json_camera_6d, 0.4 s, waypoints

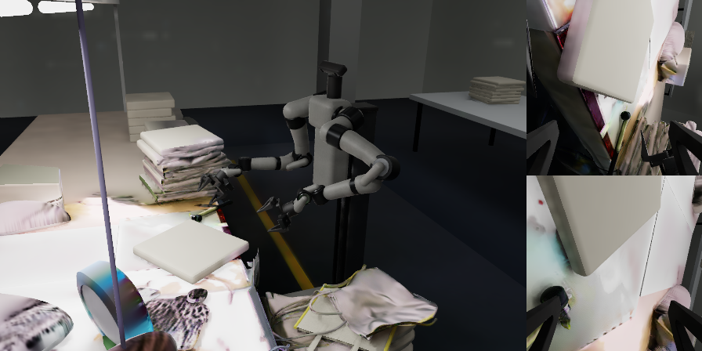R -260 92 2083, -60 73 -32, -51 -66 -55, 89. L 7 179 1838, -88 41 23, -46 -85 -27, 90. Camera 942, 0 -94 -34
{"right": {"position": [-0.260, 0.092, 2.083], "rotation": [0.612, 0.170, -0.772, -0.510, -0.661, -0.550], "gripper": 0.089}, "left": {"position": [0.007, 0.179, 1.838], "rotation": [-0.086, 0.347, -0.934, -0.461, -0.845, -0.272], "gripper": 0.090}}

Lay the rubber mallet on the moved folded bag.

{"right": {"position": [-0.294, 0.087, 2.163], "rotation": [0.167, 0.048, -0.985, -0.782, -0.602, -0.162], "gripper": 0.090}, "left": {"position": [0.007, 0.179, 1.839], "rotation": [-0.086, 0.347, -0.934, -0.461, -0.845, -0.272], "gripper": 0.090}}
